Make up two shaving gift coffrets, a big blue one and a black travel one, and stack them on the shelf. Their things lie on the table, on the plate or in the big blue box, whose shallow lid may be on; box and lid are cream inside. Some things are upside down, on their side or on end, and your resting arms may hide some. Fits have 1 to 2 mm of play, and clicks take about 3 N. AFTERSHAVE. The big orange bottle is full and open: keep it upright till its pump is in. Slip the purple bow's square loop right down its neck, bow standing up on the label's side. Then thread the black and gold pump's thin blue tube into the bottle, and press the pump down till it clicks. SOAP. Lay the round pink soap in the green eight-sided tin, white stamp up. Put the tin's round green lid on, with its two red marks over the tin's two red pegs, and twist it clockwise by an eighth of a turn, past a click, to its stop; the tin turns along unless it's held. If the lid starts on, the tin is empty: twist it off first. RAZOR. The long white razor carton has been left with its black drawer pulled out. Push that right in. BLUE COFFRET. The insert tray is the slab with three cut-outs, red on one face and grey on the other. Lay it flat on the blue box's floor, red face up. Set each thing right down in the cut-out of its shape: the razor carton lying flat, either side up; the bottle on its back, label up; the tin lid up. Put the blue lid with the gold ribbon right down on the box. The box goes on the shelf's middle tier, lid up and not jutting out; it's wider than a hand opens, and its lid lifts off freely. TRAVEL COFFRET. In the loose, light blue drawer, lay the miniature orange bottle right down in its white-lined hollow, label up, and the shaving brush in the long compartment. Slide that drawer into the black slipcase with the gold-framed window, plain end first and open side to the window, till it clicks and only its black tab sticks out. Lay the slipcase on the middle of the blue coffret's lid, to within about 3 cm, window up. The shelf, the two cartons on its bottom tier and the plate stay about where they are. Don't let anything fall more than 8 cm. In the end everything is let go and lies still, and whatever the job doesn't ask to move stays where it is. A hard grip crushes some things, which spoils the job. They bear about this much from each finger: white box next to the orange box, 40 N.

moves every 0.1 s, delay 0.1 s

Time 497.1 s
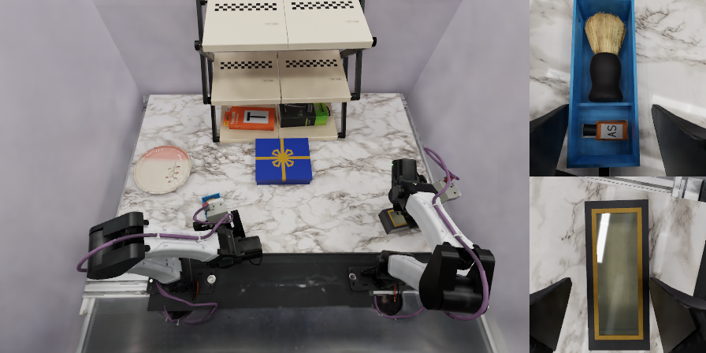C560 R622719347572567518522503402079 L465728338475551582595497530083

R493511495496498505500 L496508504
R495512497497498504500 L492509504500500502500
R496513498497498504500 L490509503500499503500
R497514499498498504500 L488509502500499503500
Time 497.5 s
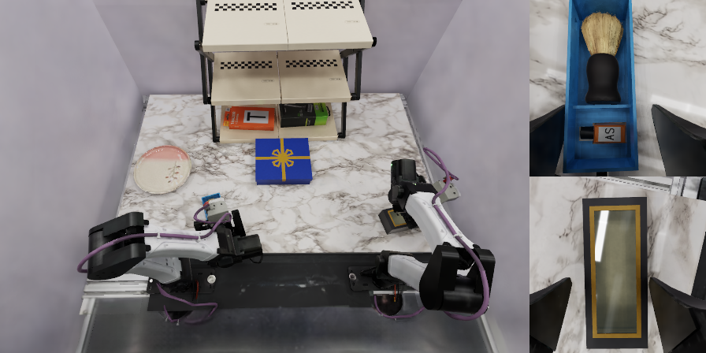C560 R622720347571568518522502402079 L466729339476551582595497530083

R498516499498498504500 L489508501500499503500
R499519499498498504500 L490507501500500503500
R499521498496498504500 L492505501
R499523496495498504500 L492505501
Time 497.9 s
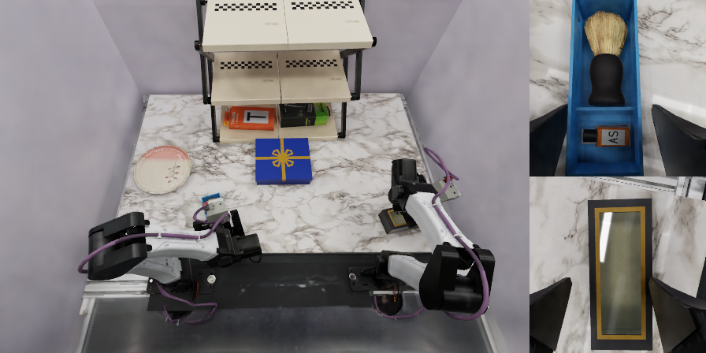C560 R622720348571567519522504403079 L465730339475551582595498530083

R499524496495497504500 L492505501
R499524495496497504500 L492505501
R500524495496498504500 L493503501
R500500500500500500500 L500500500500500500500
